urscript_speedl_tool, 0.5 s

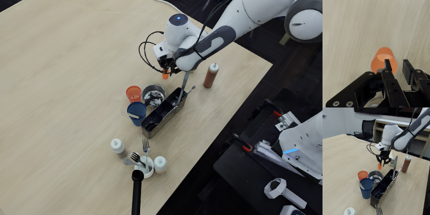R 43 866 641, -7 100 4, 90 8 -42, 24. Camera 921, 0 89 45, 100 0 0

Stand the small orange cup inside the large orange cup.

speedl(in_tool([0.001, -0.003, 0.002, 0.00, 0.00, 0.00]), a=5)
rq_move(255)
